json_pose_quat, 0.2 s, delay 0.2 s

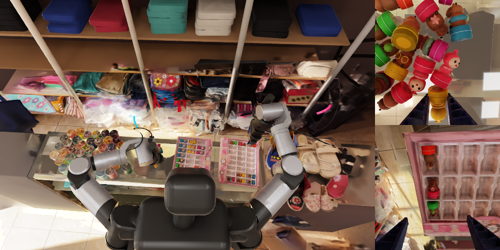R 480 -343 121, 7 7 -100, -99 15 -6, 69. L 378 173 19, 26 -6 -96, 2 -100 7, 22. Camera -134 -30 1221, 54 2 -84, 1 -100 -1
{"right": {"position": [0.480, -0.343, 0.121], "rotation": [0.050, -0.651, 0.758, 0.004], "gripper": 0.069}, "left": {"position": [0.378, 0.173, 0.019], "rotation": [0.032, 0.991, 0.013, 0.133], "gripper": 0.022}}

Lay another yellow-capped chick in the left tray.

{"right": {"position": [0.481, -0.343, 0.121], "rotation": [0.049, -0.651, 0.758, 0.005], "gripper": 0.070}, "left": {"position": [0.377, 0.173, 0.030], "gripper": 0.013}}
